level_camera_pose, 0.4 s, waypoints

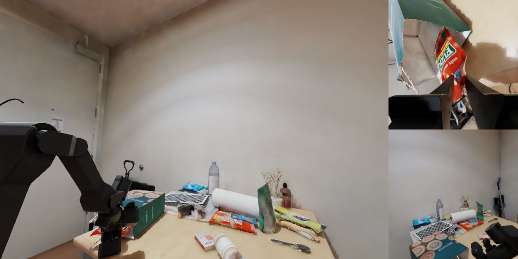R -290 320 605, -25 67 70, 30 74 -60, 13. Camera 387, 0 -10 100, 100 -3 0
R428580401475567570530574440013

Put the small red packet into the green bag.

R431584413474564572532576443000
